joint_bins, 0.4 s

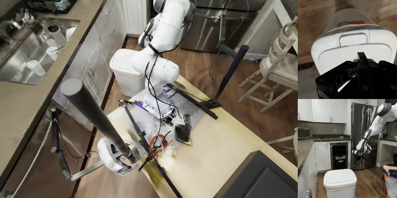R joints -67 49 25 -124 -14 173 -61, 455 -295 -240, 23 16 -96, -44 90 4, 1. Camera -369 341 765, 38 -31 -87, -63 -77 0

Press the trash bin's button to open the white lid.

140 157 117 151 127 136 126 3
